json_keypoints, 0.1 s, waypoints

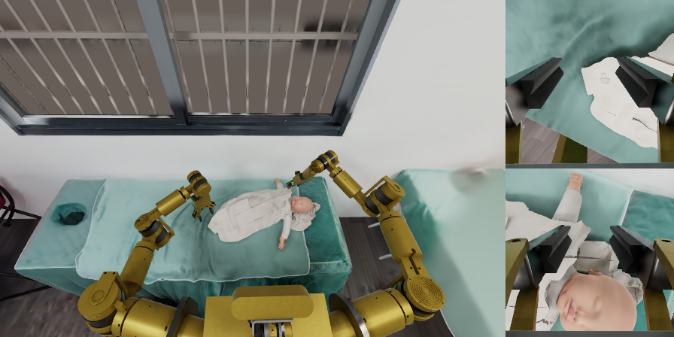R 679 -235 155, 36 9 -93, 28 -96 1, 47. L 527 275 92, 0 1 -100, 60 -80 0, 63. Camera -87 47 1286, 62 -3 -78, -3 -100 1
{"right": {"points": [636.0, -246.0, 266.9, 669.8, -203.0, 155.0, 688.3, -267.0, 155.8]}, "left": {"points": [526.8, 273.9, 211.7, 551.9, 241.2, 91.6, 502.3, 307.9, 91.8]}}

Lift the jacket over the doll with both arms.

{"right": {"points": [635.9, -246.6, 281.8, 669.8, -201.9, 170.2, 688.4, -268.0, 170.6]}, "left": {"points": [526.4, 280.6, 226.7, 553.1, 244.3, 107.2, 501.4, 314.8, 106.2]}}
